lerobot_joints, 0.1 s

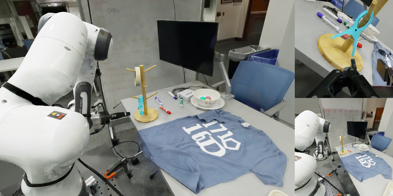R joints 45 53 28 -122 -113 85 -51, 372 423 79, 98 -8 -19, 4 -82 57, 42. Camera 87 -339 619, 44 76 -48, 84 -53 -7
{"j1.pos": 45.2, "j2.pos": 53.1, "j3.pos": 27.7, "j4.pos": -122.1, "j5.pos": -113.2, "j6.pos": 84.7, "j7.pos": -51.2, "grip.pos": 47}

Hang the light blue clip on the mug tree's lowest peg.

{"j1.pos": 46.4, "j2.pos": 53.0, "j3.pos": 28.1, "j4.pos": -123.1, "j5.pos": -112.3, "j6.pos": 82.3, "j7.pos": -49.4, "grip.pos": 48}
